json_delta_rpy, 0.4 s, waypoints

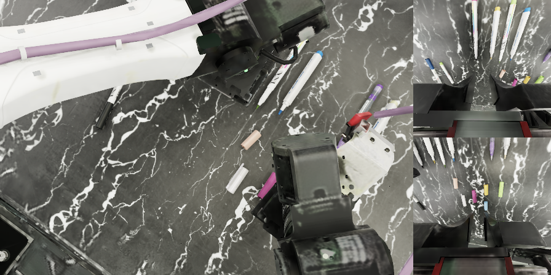R 267 -50 77, 37 14 -92, -3 -99 -16, 26. L 364 106 73, 29 8 -95, 7 -100 -6, 32. Camera 178 -4 760, 15 12 -98, 58 -82 -2

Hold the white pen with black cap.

{"right": {"position": {"x": 41.8, "y": 23.2, "z": 19.2}, "rotation": {"roll": 24.9, "pitch": -0.8, "yaw": 1.2}, "grip": 0.42}, "left": {"position": {"x": -63.2, "y": 137.1, "z": -10.8}, "rotation": {"roll": -2.6, "pitch": -5.1, "yaw": 7.3}, "grip": 0.35}}
